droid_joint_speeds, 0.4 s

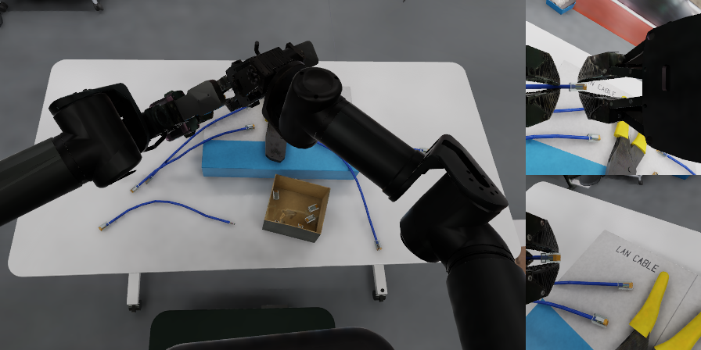R joints -66 -13 68 -66 -156 -13 -58, 630 53 155, 35 38 -85, -75 -43 -50, 12. L joints -66 43 -76 -103 36 48 -2, 609 89 155, 65 -36 -67, -75 -44 -50, 4. Camera 131 20 862, 40 -7 -92, -2 -100 6

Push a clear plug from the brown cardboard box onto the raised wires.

[-0.01, -0.02, 0.00, 0.02, 0.01, -0.03, 0.00, 1.00, 0.00, 0.00, 0.00, 0.01, 0.00, 0.00, 0.00, 1.00]
